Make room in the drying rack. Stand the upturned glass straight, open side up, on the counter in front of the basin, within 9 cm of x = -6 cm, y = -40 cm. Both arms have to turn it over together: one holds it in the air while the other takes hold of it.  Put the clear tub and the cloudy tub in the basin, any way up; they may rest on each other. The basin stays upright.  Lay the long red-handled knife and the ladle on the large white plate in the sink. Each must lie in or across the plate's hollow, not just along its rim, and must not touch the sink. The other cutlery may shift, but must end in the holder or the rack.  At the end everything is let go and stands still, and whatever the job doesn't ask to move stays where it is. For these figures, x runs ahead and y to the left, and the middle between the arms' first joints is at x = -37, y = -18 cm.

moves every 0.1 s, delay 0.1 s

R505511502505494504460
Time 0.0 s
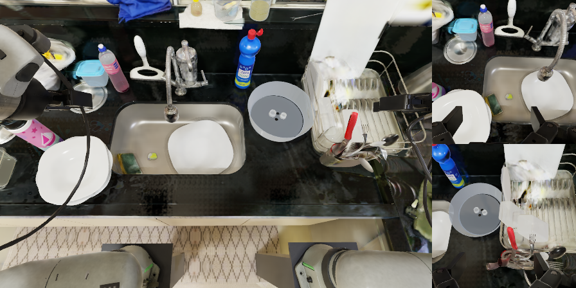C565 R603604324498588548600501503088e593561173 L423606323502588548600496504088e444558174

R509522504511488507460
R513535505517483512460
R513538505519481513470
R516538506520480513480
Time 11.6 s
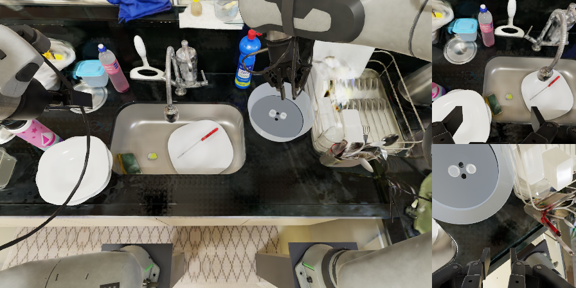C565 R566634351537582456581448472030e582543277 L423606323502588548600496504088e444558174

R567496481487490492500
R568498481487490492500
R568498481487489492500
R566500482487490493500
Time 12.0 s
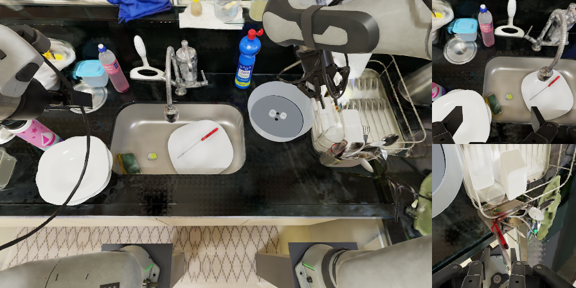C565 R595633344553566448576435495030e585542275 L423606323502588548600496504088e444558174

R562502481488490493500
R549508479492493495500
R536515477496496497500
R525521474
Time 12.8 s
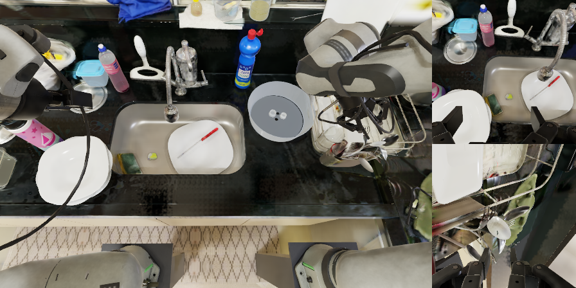C565 R623646326564555445570430511030e589539269 L423606323502588548600496504088e444558174

R501501498
hold
hold
hold
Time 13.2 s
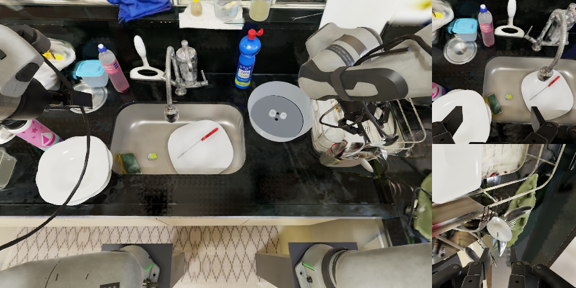C565 R623646326564555446570430511030e590538268 L423606323502588548600496504088e444558174

hold
R505504495
R510508490
R516512487
R517512488
R514510490
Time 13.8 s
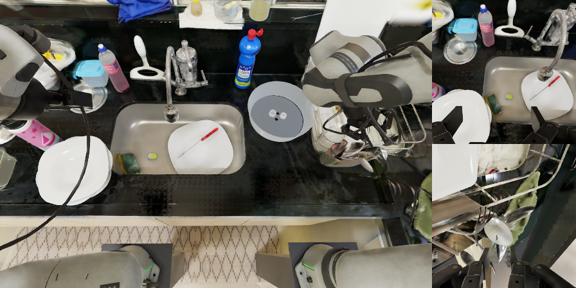C565 R628650321563555445570430512030e590538267 L423606323502588548600496504088e444558174

R512509491
R510508492
R510508492
R506505496
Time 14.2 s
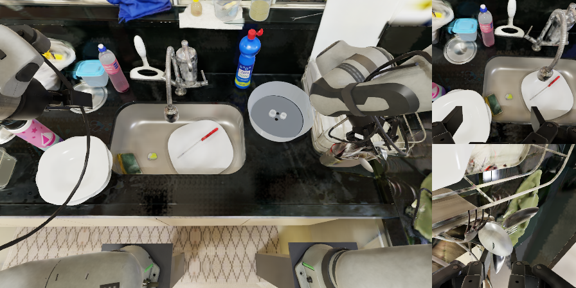C565 R633653318564555445570430512030e591537266 L423606323502588548600496504088e444558174

R502502499
hold
hold
R501501500500499501470
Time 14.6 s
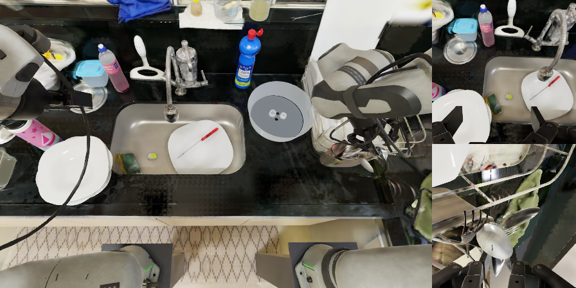C565 R633653317564555445570430512030e592537265 L423606323502588548600496504088e444558174

R501501500500499501470
R500500500500500500473
R498502501500500500482
R498501501500500500486
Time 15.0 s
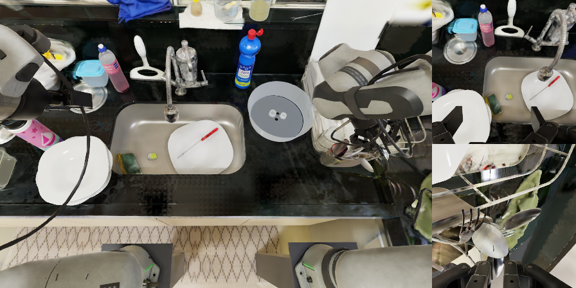C565 R634653317564555446570430512013e592537265 L423606323502588548600496504088e444558174

R498501501500500500486
R498501501500500500486
R498501501
R498501501
R498501501
R498501501
R498501501
R498501501
R498501501
R498501501
R503493500
R508485500
R513476499
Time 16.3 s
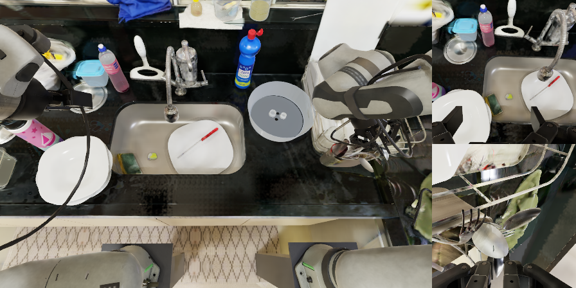C565 R634652317564555446570430512013e592537263 L423606323502588548600496504088e444558174

R517469498
R518466496
R520463495
R524456494
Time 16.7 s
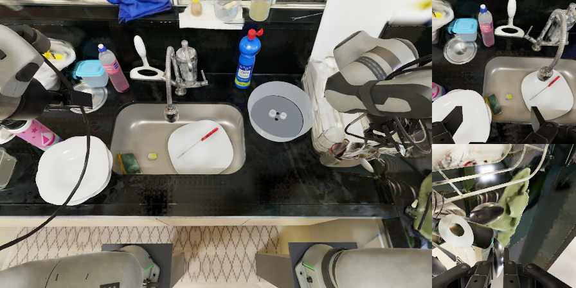C565 R641640317564555446570430511013e592534256 L423606323502588548600496504088e444558174

R526454494
R523454495
R519455495
R512463496
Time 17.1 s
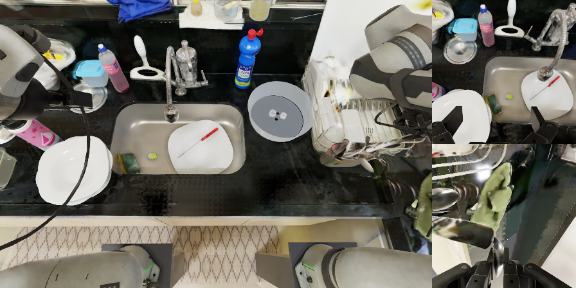C565 R650623316564555447570430511013e592533248 L423606323502588548600496504088e444558174

R508471496
R504486496
R502493497
R501496497
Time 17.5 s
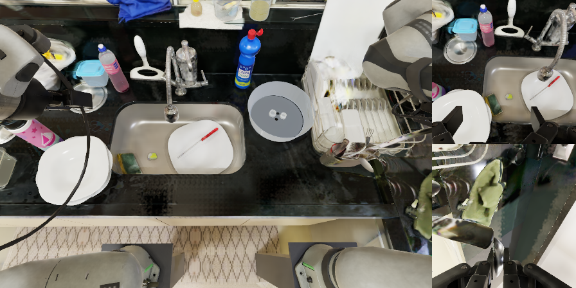C565 R652617315564555446570430512013e592532245 L423606323502588548600496504088e444558174

R502496497
R502496497
R501496497
R501497498
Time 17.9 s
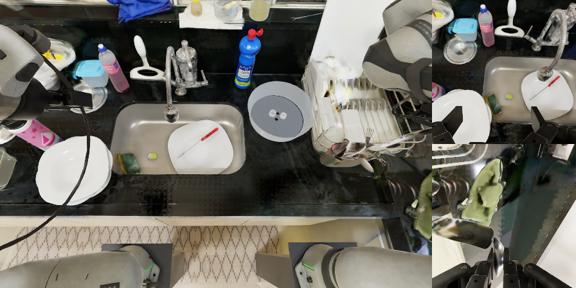C565 R652617315564555446570430512013e592532245 L423606323502588548600496504088e444558174

R500498499
R500499499
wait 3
R494492506
R488484512
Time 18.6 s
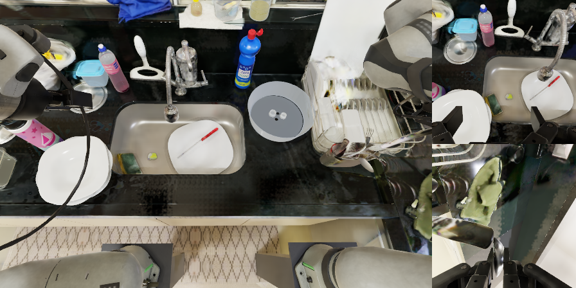C565 R652616315564555446570430512013e592532245 L423606323502588548600496504088e444558174

R474474522500500501490
R465472527500500502490
R450487527502495507490
R439502522503492511490
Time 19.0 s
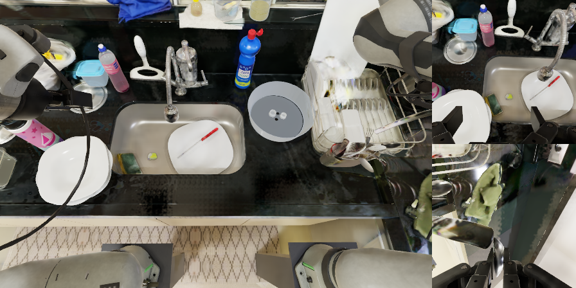C565 R638606325564558449573433514013e590532247 L423606323502588548600496504088e444558174

R434516515505489512490
R435518514506489512490
R436521514506489513490
R436520514505489514490
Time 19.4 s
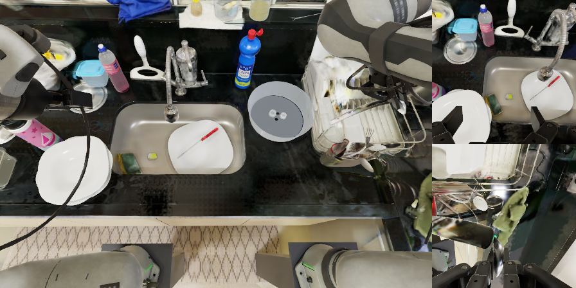C565 R610612332559572465580445522013e588532245 L423606323502588548600496504088e444558174

R435520514505489514490
R435519514505489513490
R435519514505489513490
R434520515505489514490
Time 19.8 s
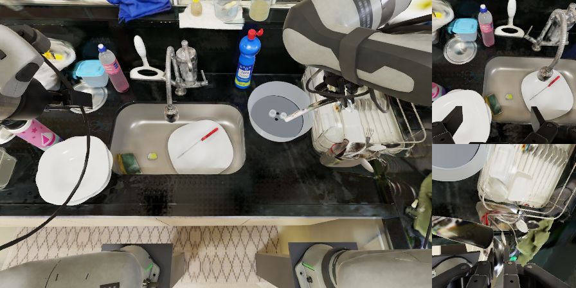C565 R583620338549585480585459533013e586532244 L423606323502588548600496504088e444558174

R435521515505489514490
R435521515505489513490
R434520515505489513490
R433520515505489514490
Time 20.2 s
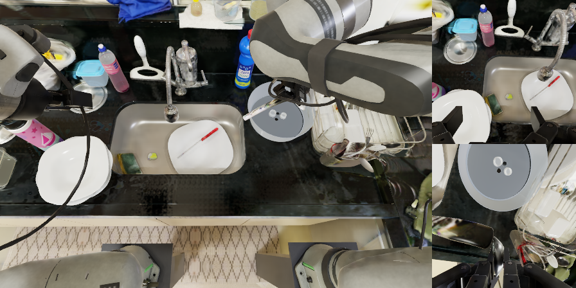C565 R555628344534594494584472546013e583533246 L423606323502588548600496504088e444558174

R437525515505489514490
R438530514505489513490
R447541512504490512490
R454547510504491512490
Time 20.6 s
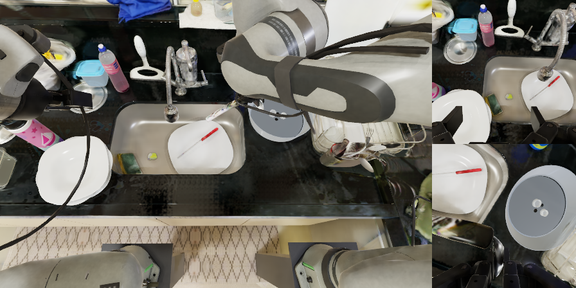C565 R529640349517598505580484558013e581534252 L423606323502588548600496504088e444558174

R468555507503493510490
R474559505503494508490
R482561503503495506490
R487561503503496506490
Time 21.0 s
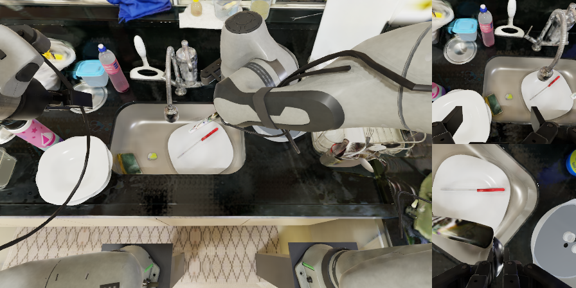C565 R518663351504599510575490566013e577538263 L423606323502588548600496504088e444558174

R491562502502497506490
R491562502502497505490
R491560503502498504490
R491557502502499503490
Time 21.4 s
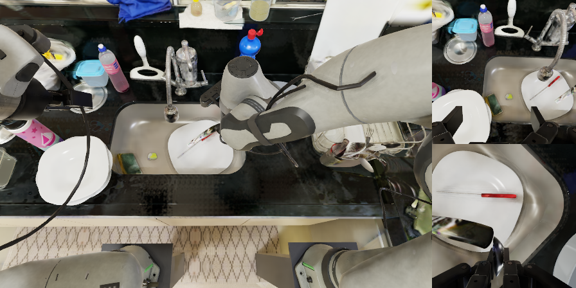C565 R515689351497599512572494569013e573546278 L423606323502588548600496504088e444558174

R491555503
R492555503
R491554503
R492552503
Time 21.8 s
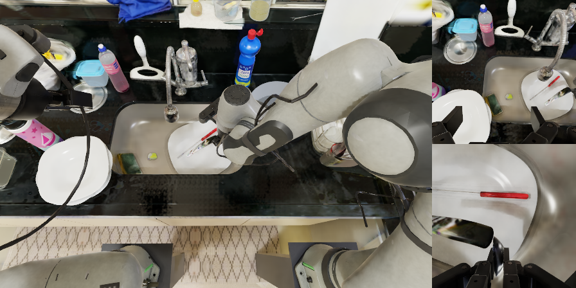C565 R512712351496599513571494570013e565558290 L423606323502588548600496504088e444558174

R494542504
R495532504
R497522503
R497520502
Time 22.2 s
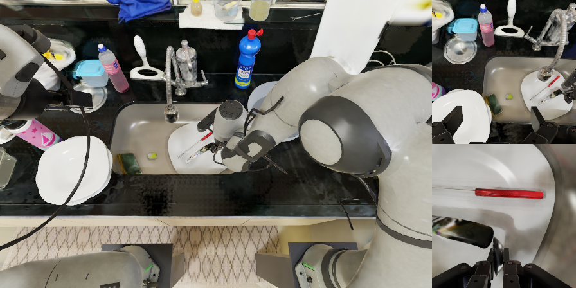C565 R510726351496599513571494570013e559569296 L423606323502588548600496504088e444558174

R498512501
R499504502
hold
hold
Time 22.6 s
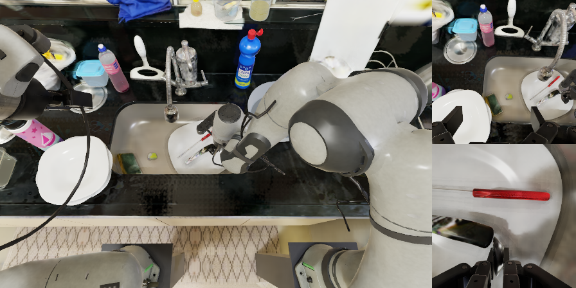C565 R510729352495599513571494570013e557572297 L423606323502588548600496504088e444558174

hold
hold
hold
hold
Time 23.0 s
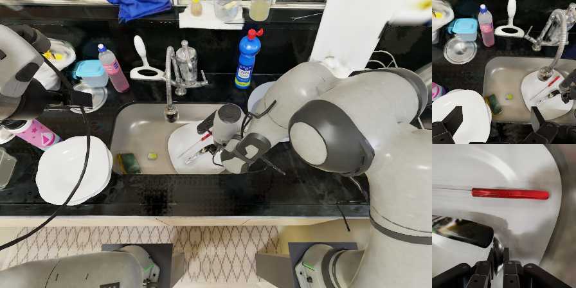C565 R510729352495599513572494569013e557572297 L423606323502588548600496504088e444558174

R500500500500500500540
R500500500500500500540
R500500500500500500540
R500500500500500500540
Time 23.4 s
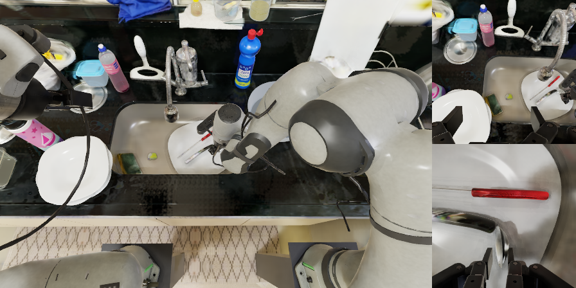C565 R510729352495599513572494569033e557571297 L423606323502588548600496504088e444558174

R501488500500500500540
R502477500500500500540
R505457499500500500535
R507448498499500500525
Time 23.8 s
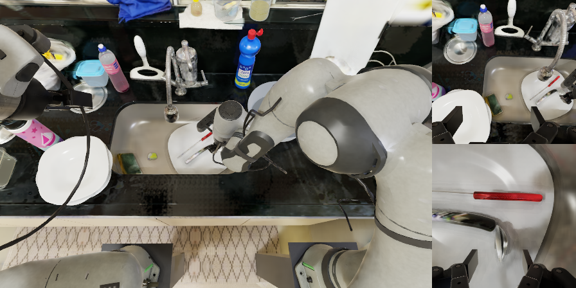C565 R510720352495599514572493569071e561565293 L423606323502588548600496504088e444558174

R508440498499500500515
R507439498499499500506
R507440498499500500500
R509441497498501499500
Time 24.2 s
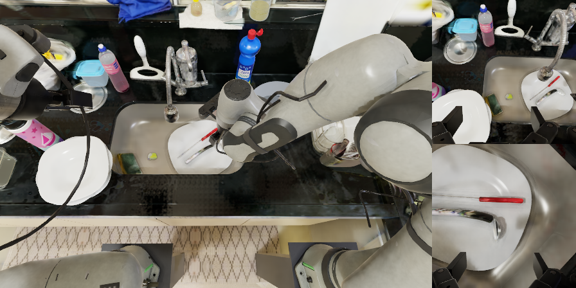C565 R513694352496599514572493569087e571549281 L423606323502588548600496504088e444558174

R516440499499505498500
R520438500499508498500
R527439500499511497500
R531441501498513496500
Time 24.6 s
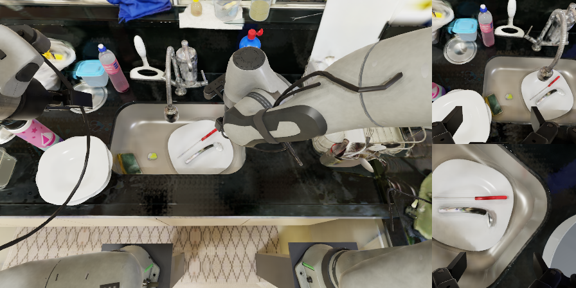C565 R522669353501599514579491560087e578539265 L423606323502588548600496504088e444558174

R535443502499514495500
R536444503499514495500
R543451501499515495500
R549456500498515496500
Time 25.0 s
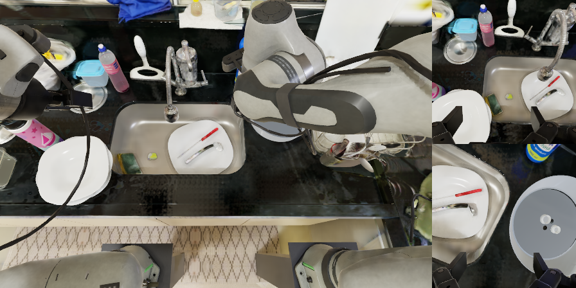C565 R538645354512599512590484541087e583533250 L423606323502588548600496504088e444558174

R558468499499514496500
R561476498499513496500
R565489496499512496500
R565495496499511496500
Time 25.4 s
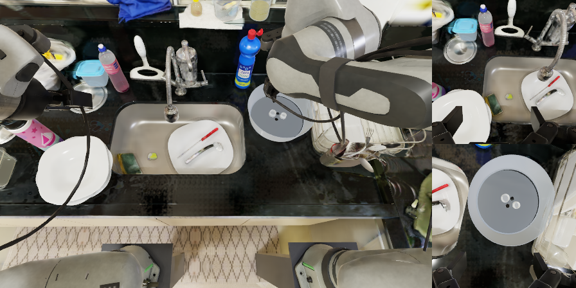C565 R564634354520598508595479522087e586532240 L423606323502588548600496504088e444558174

R567499495500510496500
R566500495500510497500
R567500495500510497500
R567500496500510497500
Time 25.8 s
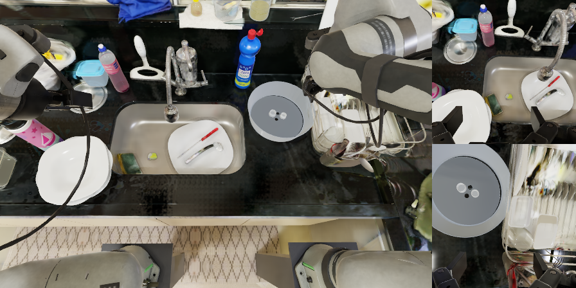C565 R593634351526597504596474506087e589532237 L423606323502588548600496504088e444558174

R561505497500509497500
R555511497500508497500
R536526500500504498500
R521538502
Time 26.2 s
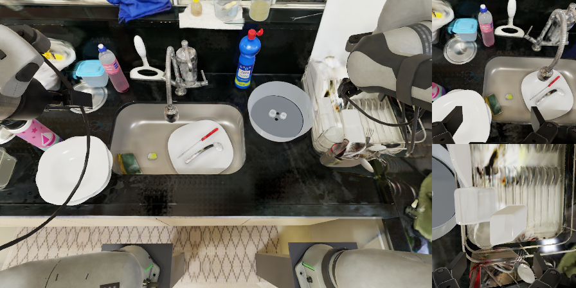C565 R616638349530595500595470495087e591532238 L423606323502588548600496504088e444558174

R509536502
R508526502
R504510502
R499504502
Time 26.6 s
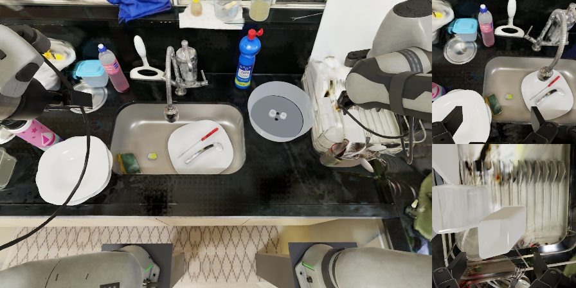C565 R619650350530595500595470495087e592532243 L423606323502588548600496504088e444558174

R499500502
hold
hold
hold
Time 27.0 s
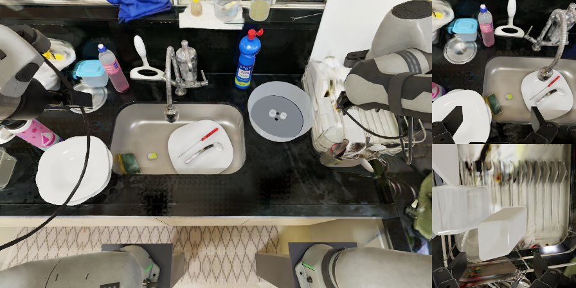C565 R619649350530595500595470495087e592532245 L423606323502588548600496504088e444558174

R500510499499499498494
R502520498498497496494
R504529497498497495495
R506529499499497496500
R508525500
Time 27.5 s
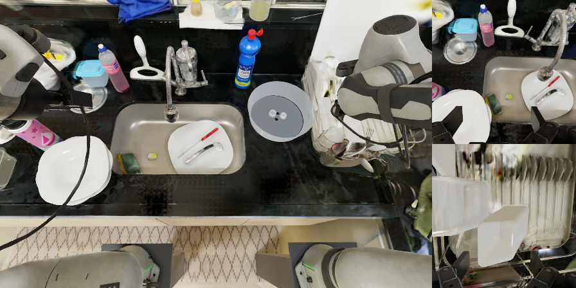C565 R621659348536593499593464500080e593533249 L423606323502588548600496504088e444558174

R508524501
R508520501
R507517500
R503508501
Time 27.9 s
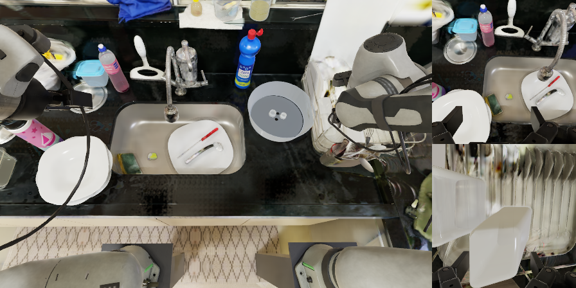C565 R623667348536593499593464501080e594534255 L423606323502588548600496504088e444558174

R501502501
hold
hold
R500500499500500500460
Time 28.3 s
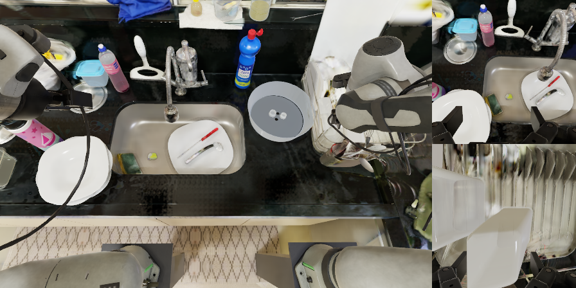C565 R624668349536593499593464501080e594534256 L423606323502588548600496504088e444558174

R500500499500500500460
R500499499500500500460
R501499500501500500460
R500496500500500500460
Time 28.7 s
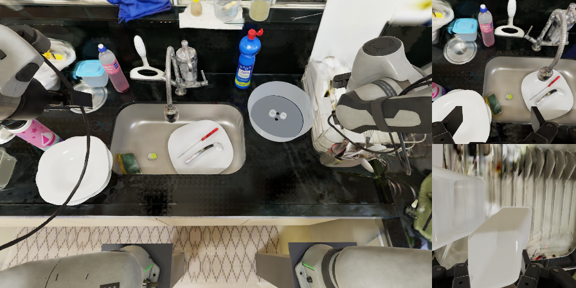C565 R624667349536593500593464500054e594534255 L423606323502588548600496504088e444558174

R500496499500500500460
R500497499500500500460
R499498500500500500460
R498501499499500501460
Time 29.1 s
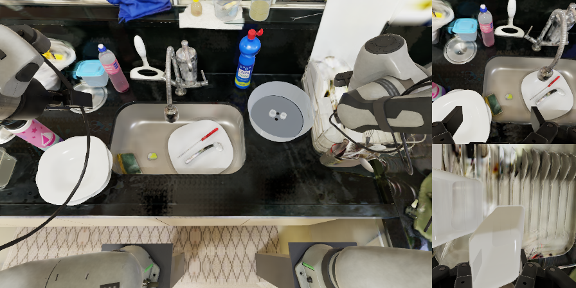C565 R624666349537593500593463500051e594534254 L423606323502588548600496504088e444558174

R499501500499500501460
R499501500500500501460
hold
hold
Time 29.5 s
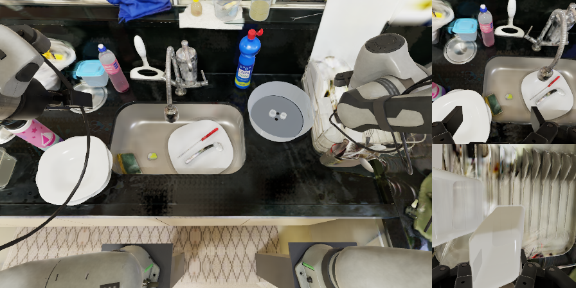C565 R624666349536593500593464500051e594534253 L423606323502588548600496504088e444558174

hold
R499490501
R499480502
R500468503
R501462503
R498457503
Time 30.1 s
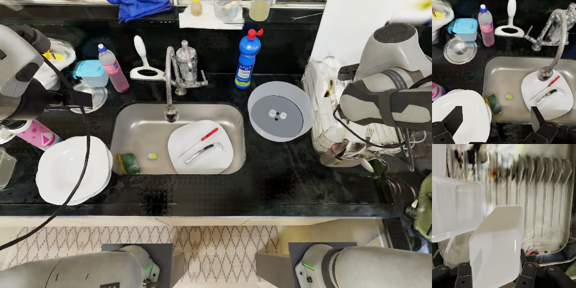C565 R624656350536593500593464500051e593533248 L423606323502588548600496504088e444558174

R496453503
R490446503499498499490
R486444503499496499490
R473458501499485499490
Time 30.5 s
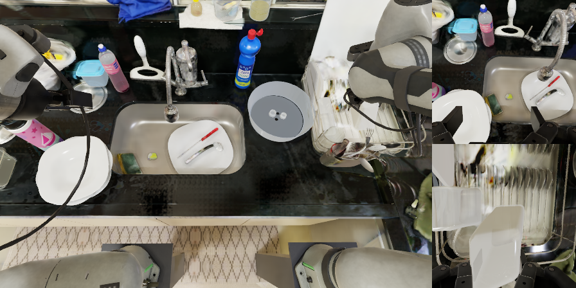C565 R620637352536593501593464503051e591532239 L423606323502588548600496504088e444558174

R462472498499475500490
R455488494500471500490
R457490494501471500490
R457493495500470500490
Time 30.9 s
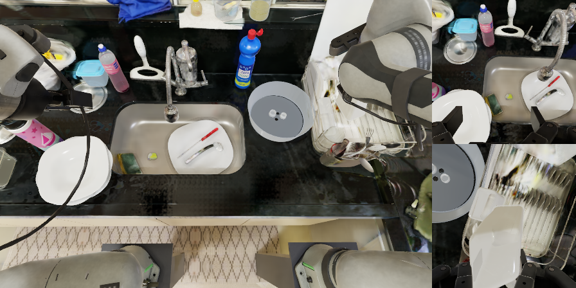C565 R602629351533593514584464541051e590532228 L423606323502588548600496504088e444558174

R455495495500470500490
R452499496500470500490
R450502495500469500490
R447510495500470500490
